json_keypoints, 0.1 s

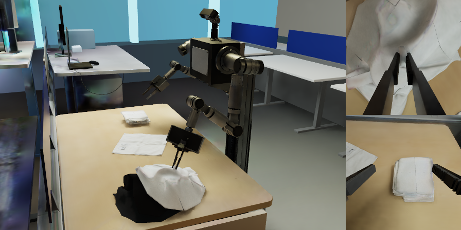R 393 -400 205, 79 -1 -62, 1 -100 3, 92. L 532 503 133, 43 13 -89, 72 -65 25, 10. Base. Head 0 50. Camera 1024 1719 862, -34 -87 -34, -93 37 0
{"right": {"points": [299.0, -399.4, 279.5, 392.6, -344.2, 203.8, 394.3, -456.2, 207.1]}, "left": {"points": [481.1, 486.7, 240.6, 543.1, 493.1, 137.0, 521.6, 512.3, 129.6]}, "base": [0.0, 0.0, 0.000], "head": [0.000, 0.871]}

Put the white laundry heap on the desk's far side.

{"right": {"points": [299.0, -399.4, 279.4, 392.6, -344.3, 203.6, 394.2, -456.2, 207.0]}, "left": {"points": [480.3, 486.3, 246.1, 538.5, 495.7, 141.1, 524.0, 508.7, 136.2]}, "head": [0.000, 0.870]}
